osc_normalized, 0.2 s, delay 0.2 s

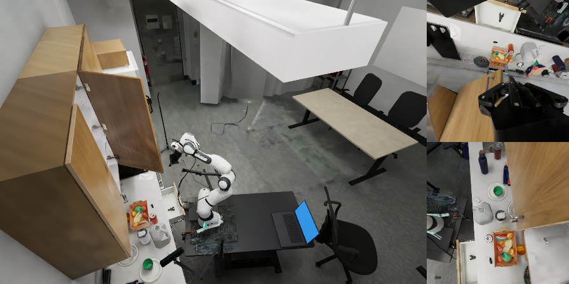R 280 -237 574, 55 29 -78, -50 86 -4, 0. Camera -3 1060 2001, -6 -74 -67, -100 8 0

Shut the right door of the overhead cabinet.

[0.155, -0.075, 0.202, 0.082, -0.129, -0.017, 1.00]
